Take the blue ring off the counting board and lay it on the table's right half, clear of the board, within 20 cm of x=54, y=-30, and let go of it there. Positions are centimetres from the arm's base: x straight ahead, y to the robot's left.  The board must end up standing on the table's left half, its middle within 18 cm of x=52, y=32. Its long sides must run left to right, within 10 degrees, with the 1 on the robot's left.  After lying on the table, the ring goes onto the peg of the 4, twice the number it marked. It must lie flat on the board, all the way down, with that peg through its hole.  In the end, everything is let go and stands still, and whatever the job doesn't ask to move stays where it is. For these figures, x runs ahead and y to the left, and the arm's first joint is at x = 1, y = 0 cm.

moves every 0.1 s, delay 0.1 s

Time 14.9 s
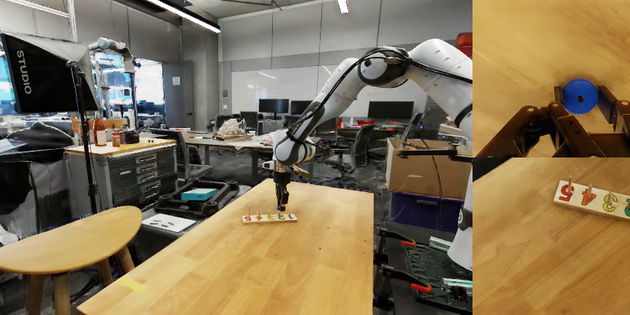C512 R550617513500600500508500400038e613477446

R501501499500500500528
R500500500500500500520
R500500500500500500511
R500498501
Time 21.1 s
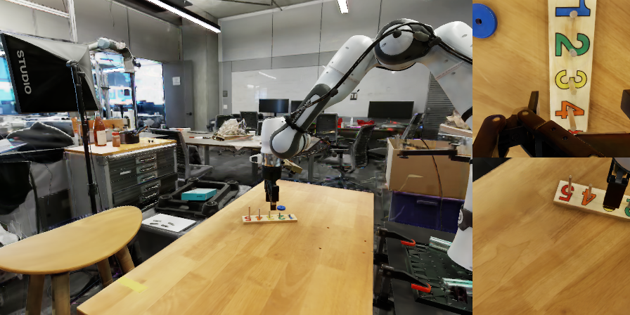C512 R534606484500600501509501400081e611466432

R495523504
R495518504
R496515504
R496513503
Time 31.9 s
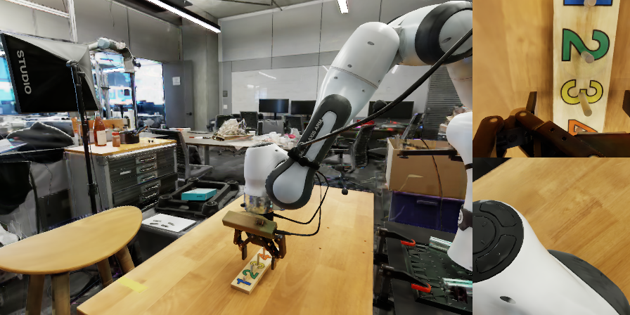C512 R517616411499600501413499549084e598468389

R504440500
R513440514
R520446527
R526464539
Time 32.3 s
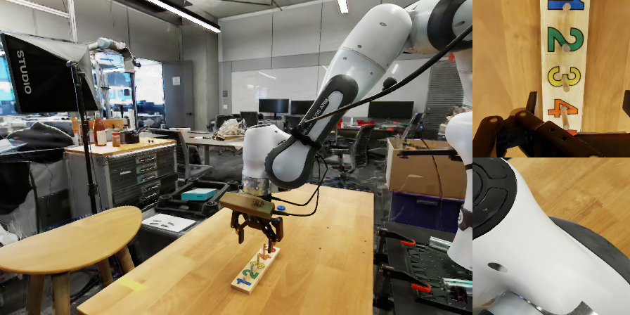C512 R515601414498600500413498549084e604462390

R528480544499499497500
R525491538499498497500
R523496539499497497500
R521497539499496498500
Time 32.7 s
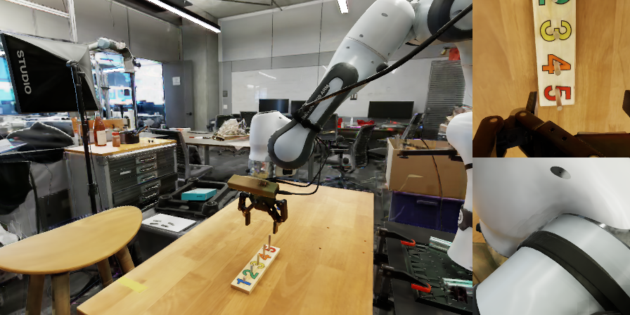C512 R521598427499600501414499552084e608458395

R518495535499496498500
R518495537499496499500
R518494539499496499500
R516494535499496499500
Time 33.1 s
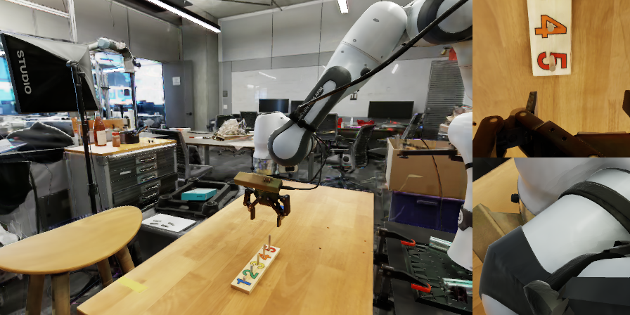C512 R526598439500600501414499551084e608458399

R517495537499497499500
R517495539498497499500
R515496535498497499500
R516497537498497499500
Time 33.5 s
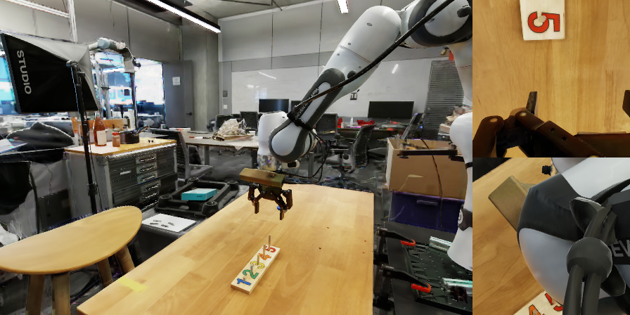C512 R530598451500600501414499551084e608458403

R515497539498497499500
R513497534498497500500
R512498537498497500500
R511499540498497500500
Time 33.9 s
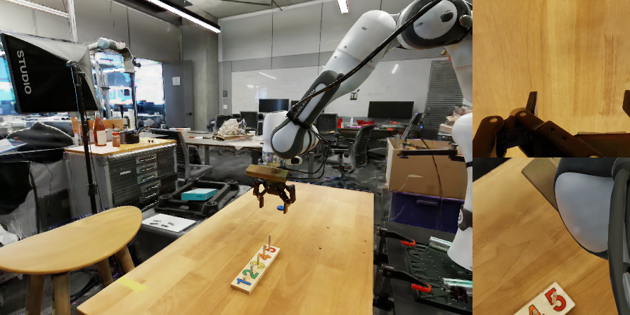C512 R535598462500600501414499551084e609458407

R509499537498497499500
R509500541498497499500
R509502543498497499500
R507502539498497499500
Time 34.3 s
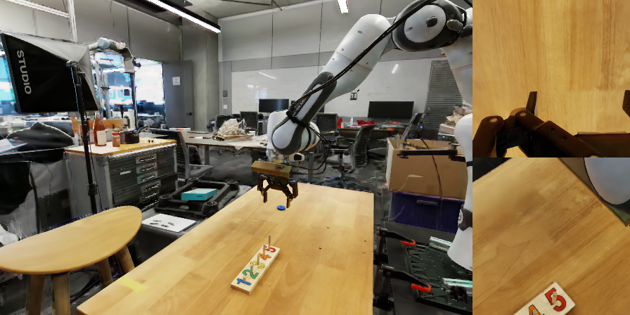C512 R539597474499600501414499551084e609459412

R508503541498497499500
R509503543498497499500
R507503539498497499500
R508503542498497499500
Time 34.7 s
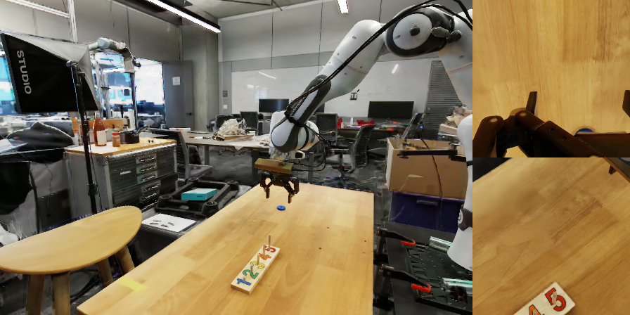C512 R543597485499600502414498551084e608461417

R509503544498497499500
R507503540497497499500
R508506542497497499500
R508510543497497499500
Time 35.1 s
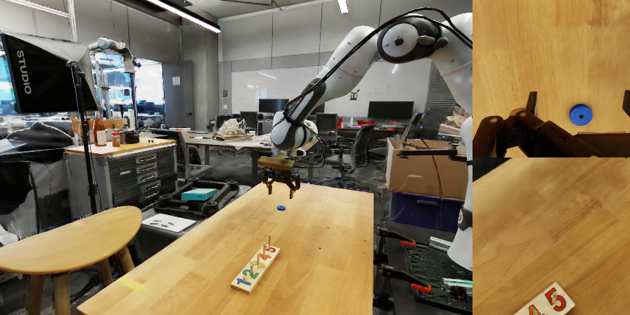C512 R547598497499600502414499551084e608463422

R507511539498497499500
R505521535498497499500
R503527530498496499500
R500528524497496500500
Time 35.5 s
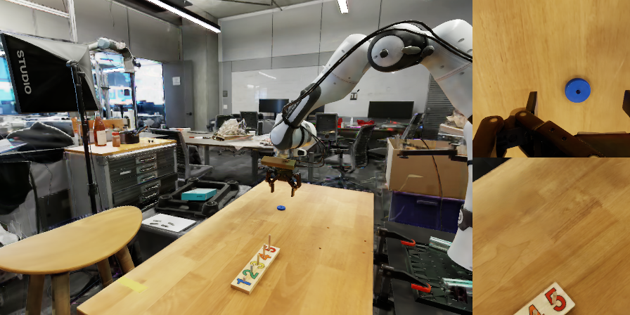C512 R551601508500600502414499551084e606468427

R497530518497497500500
R495527513497497501500
R493524510498497501500
R492517508498497501500
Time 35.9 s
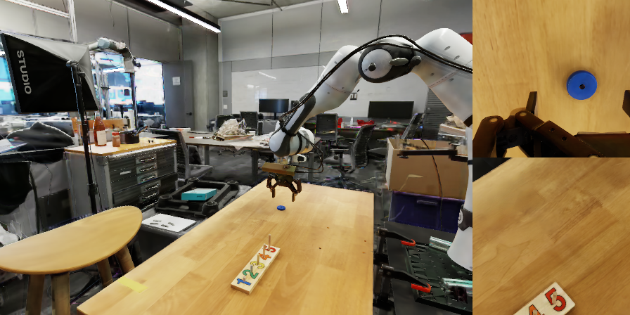C512 R552609511502600501414501551084e603473431

R492514507499497502500
R492513506499497502500
R493513505499497502500
R493511505499497502500
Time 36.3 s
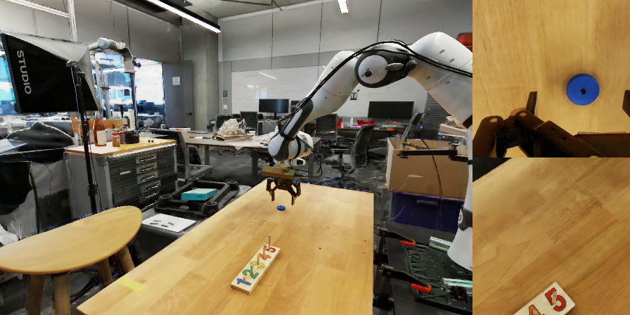C512 R552612511502600501414501551084e602475432

R493512505499497502500
R493512506499497502500
R494512506499497502500
R494511505499498502500
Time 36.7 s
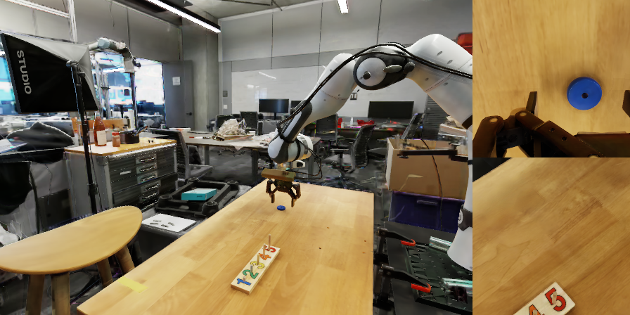C512 R552614512502600501414501551084e602477432

R494509505499498502500
R493506505499498502500
R493505505499497502500
R493504505499497502500
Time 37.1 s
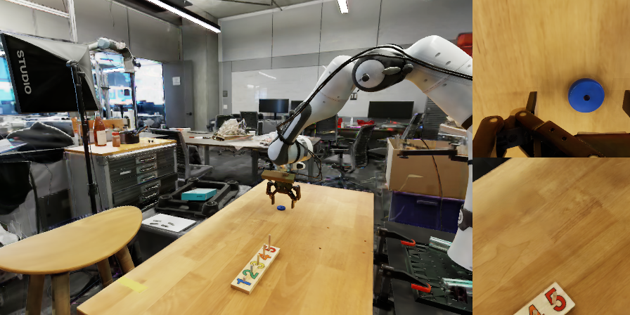C512 R552616512501600501414501550084e601478433

R495504504
R497503503
R498502501
hold
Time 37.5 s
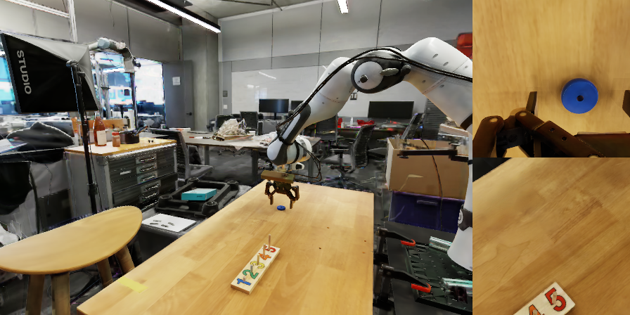C512 R551617513500600500413500549084e601479435

hold
hold
hold
hold
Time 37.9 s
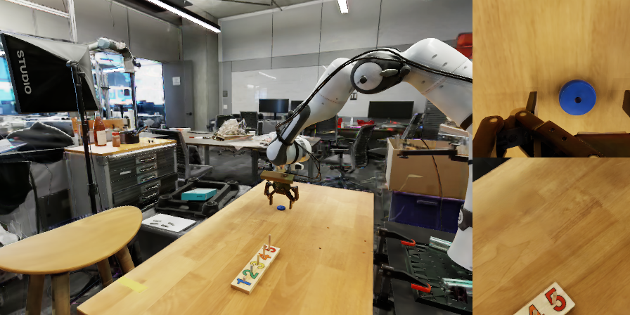C512 R550617513500600500412500548084e601479435

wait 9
R502499499
R502499500
R502499500
R502499500
R502499499499501499460
R502499499499501500460
R501499499500500500460
R500499499500500500460
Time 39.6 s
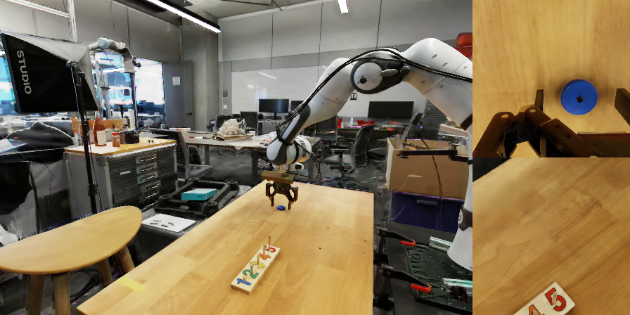C512 R550617513500600500413500549062e601479435

R500499499500500500460
R500499499500500500460
R500499500500500500460
R500499500500500500463
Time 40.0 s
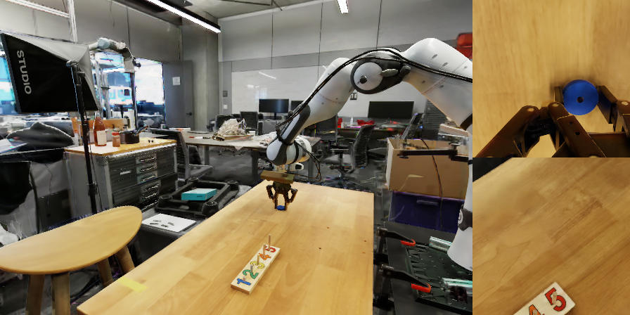C512 R550617513500600500413500549038e601479435

R500499500500500500463
R500499500500500500463
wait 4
R501489500
R501478499
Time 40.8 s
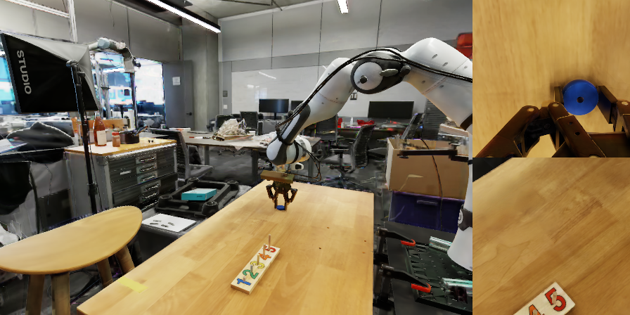C512 R550616513500600500413500549038e602478434

R500462495
R499450490
R496449477
R493453465
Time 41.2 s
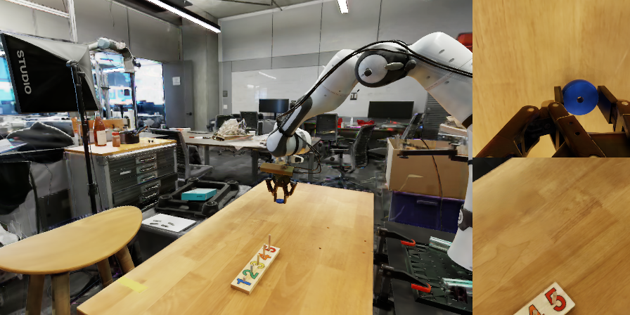C512 R549604512499600499412499548038e604472431

R492468455
R491481450
R495491459
R495496461
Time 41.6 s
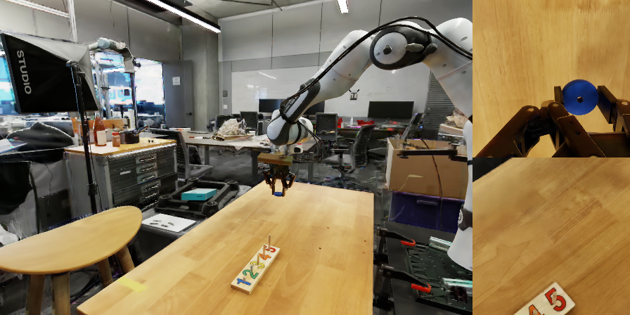C512 R544596498499600498412500548038e607464424

R494498464502502499490
R494498471503502499490
R491497468503501500490
R489496466504501500490
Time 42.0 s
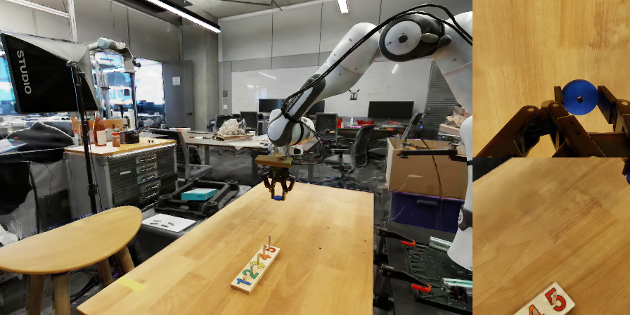C512 R542596486501600496412502548038e608461418

R490496471504501500490
R489496468504501500490
R488496466504501501490
R489496471503501501490
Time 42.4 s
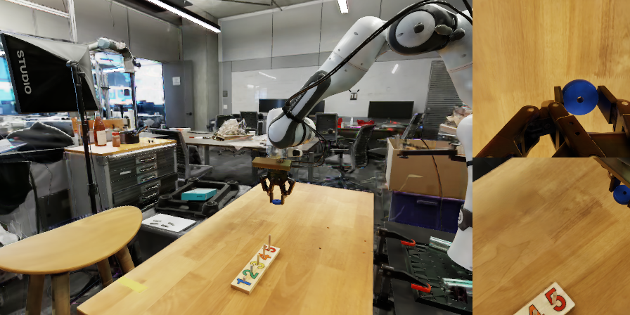C512 R539595474501600497412503548038e609459413

R488496468503501501490
R487496466503501501490
R488496471504501501490
R486496467504501502490
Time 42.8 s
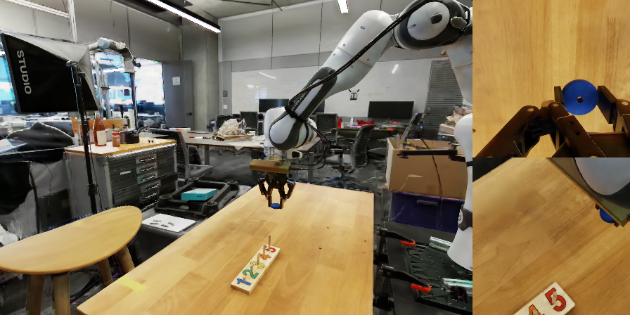C512 R536595463502600497412503548038e610457409

R485496464503501502490
R486497469503501502490
R485496467503501502490
R484496465503501502490
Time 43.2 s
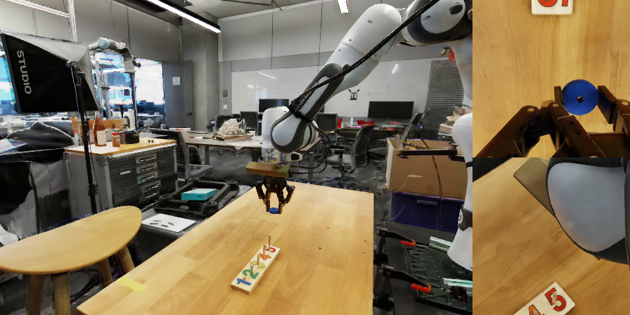C512 R533594452502600497412503548038e611456405

R485496470503501502490
R484496467503501502490
R483496465503501502490
R484497469503501502490
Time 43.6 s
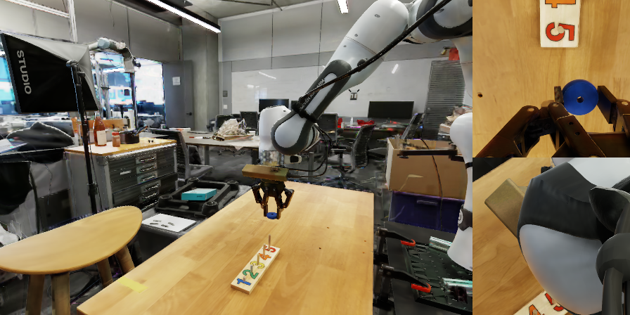C512 R530594440502600497412503548038e612455401

R483497466503501502490
R482497464503501502490
R484497469502501502490
R484499469502501502490
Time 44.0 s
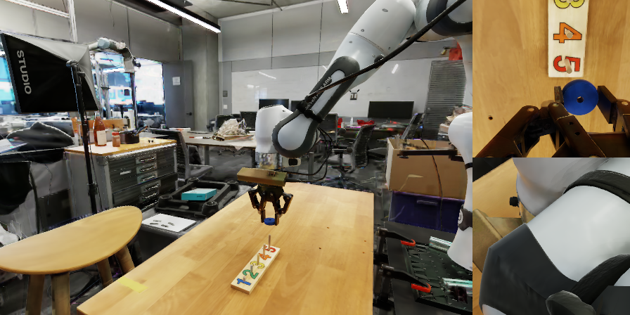C512 R527593428502600498412503548038e612455398

R484502472502501502490
R485503477502501502490
R486508483503501502490
R487513490503501502490
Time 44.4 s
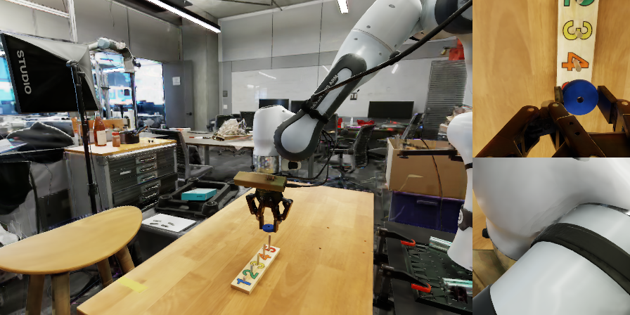C512 R525594419502600497412504548038e612455395

R487516495503501502490
R489519499503501502490
R489519501503501502490
R489518502503501502490
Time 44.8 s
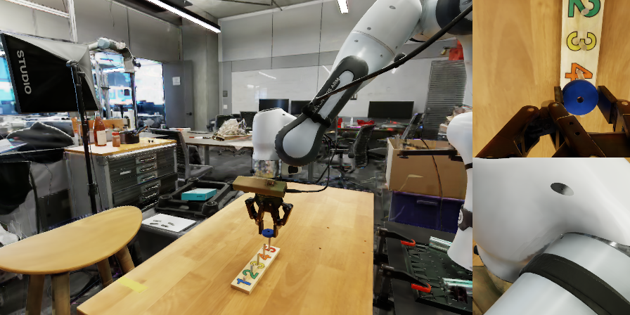C512 R525597417503600498412503548038e610456394

R488517502502502503490
R488516502502502503490
R488515502501502503490
R489513502501502502490
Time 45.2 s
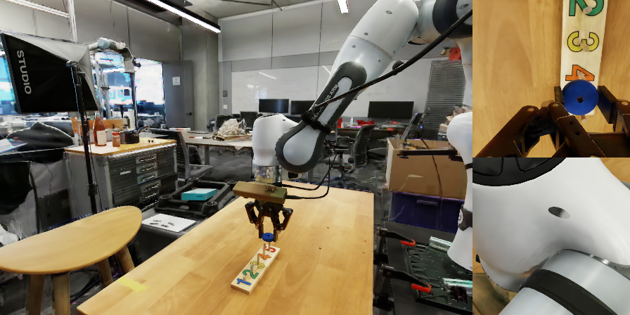C512 R525600417502600499412503547038e609457394

R489511502501502502490
R488509502501502503490
R487507502501502503490
R487507502501502503490
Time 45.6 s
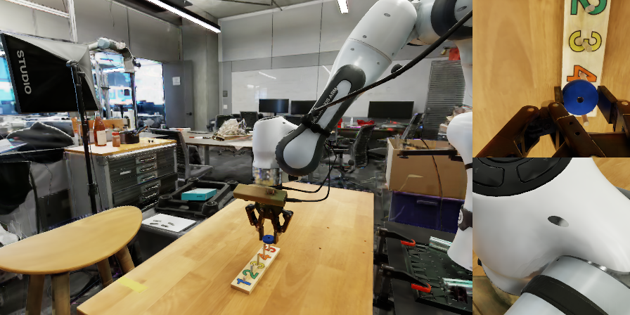C512 R525601417503600499412503547038e608458394

R488507501501502503490
R489506501
R491505501
R494502501
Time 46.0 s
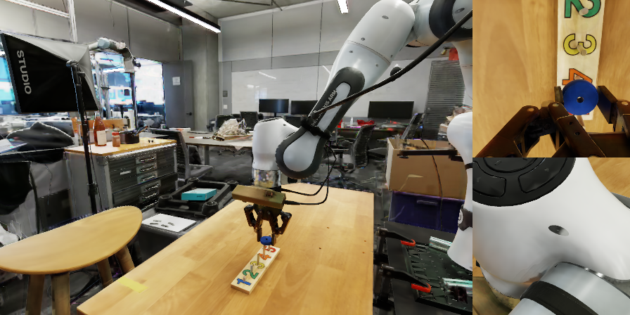C512 R523602417500600500413500549038e607459394

R496500501
R498499501
hold
hold
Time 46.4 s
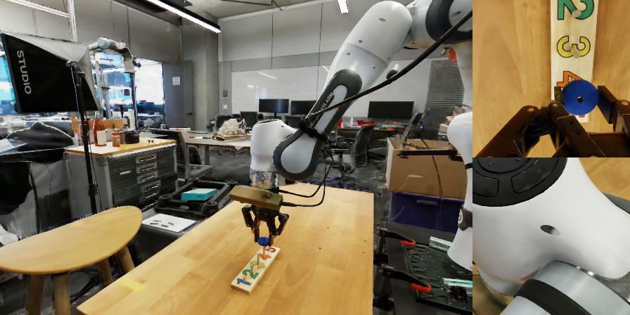C512 R521602418500600500413500549038e606459394

R502499499
R502500499
R502500499
R502500499
R502500499
R502499499
R502499500
R502499500
R502499500
R502499500
R502499500
R502499500
R502499500
R503501500
R503502500
R503503500
R501503500
R500504501
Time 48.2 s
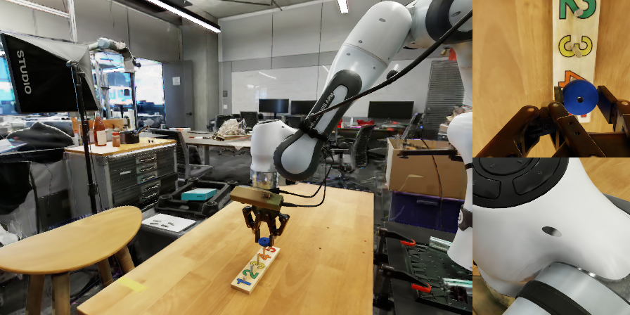C512 R522603418500600500413500549038e606459394

R499505501
R499504501
R499504501
R498504501
R498504501
R498503501
R498503501
R497502501
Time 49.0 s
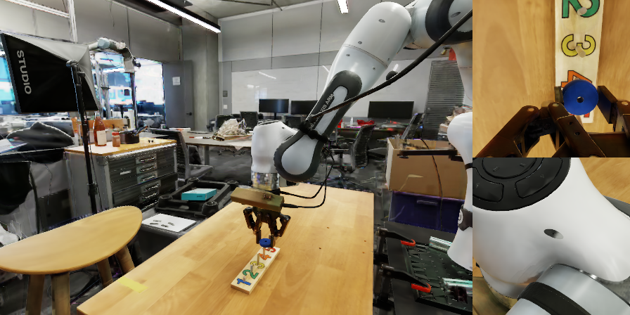C512 R523604418501600500413501550038e606460394

R497501501
R497501501
R498501501
R498501501
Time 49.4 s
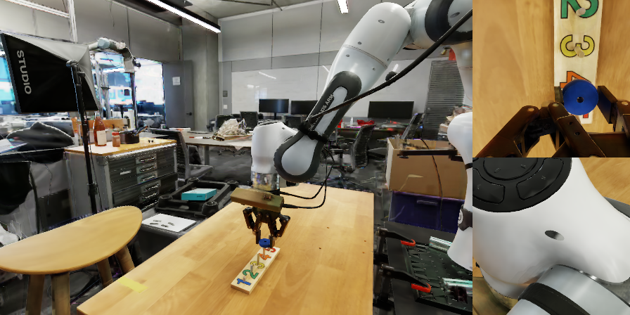C512 R522604418500600500413500549038e606460394

hold
hold
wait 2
R499500500
R500502500
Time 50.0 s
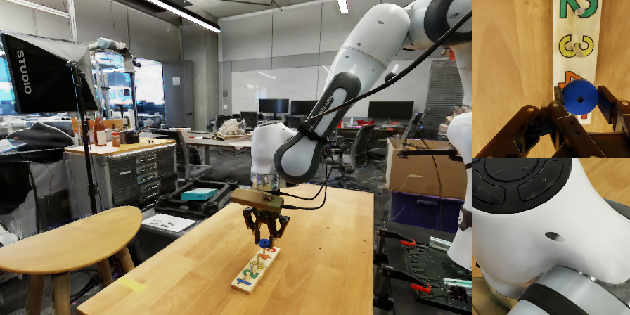C512 R522604418500600500413500549038e605460394

R500504500
R500506500
R500508500
R500510500
R500511500
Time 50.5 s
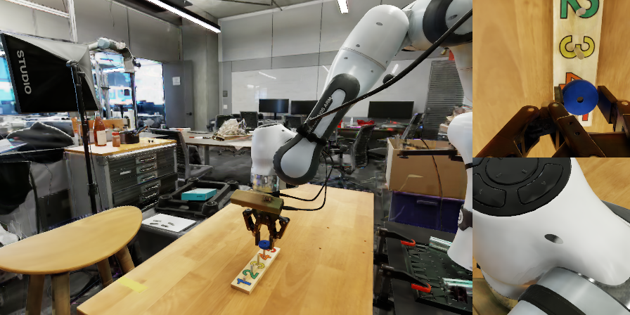C512 R522606418500600500413500549038e604461394

R499512500
R499510500
R499509501
R499509501
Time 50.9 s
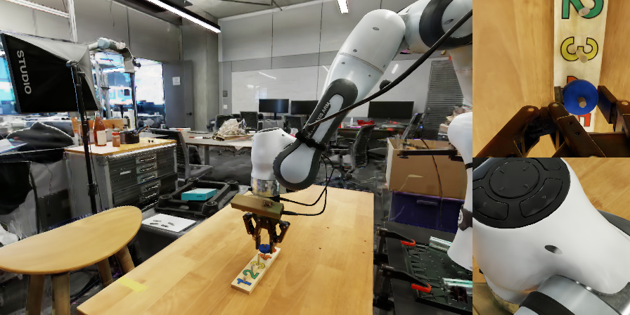C512 R522609418500600500413500549038e603462394

R499508501
R499508500
R499509500
R499509500
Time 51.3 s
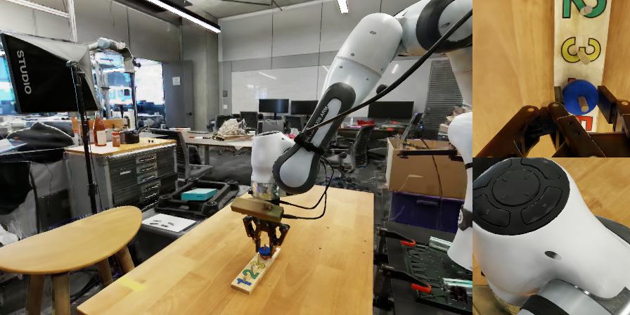C512 R522611418500600500413500549038e602464394

R499508500
R499507501
R498505501
R498504501
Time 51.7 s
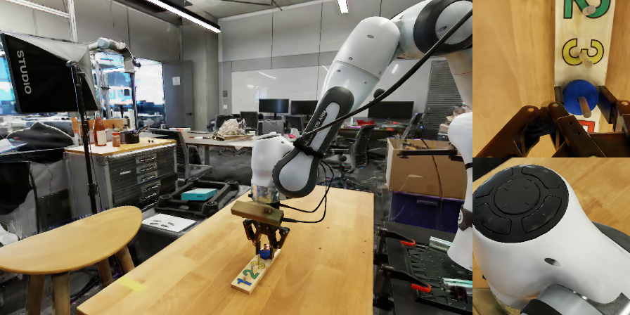C512 R522613418500600500413500549038e601465394

R499502500
hold
hold
hold
R500501500500500500531
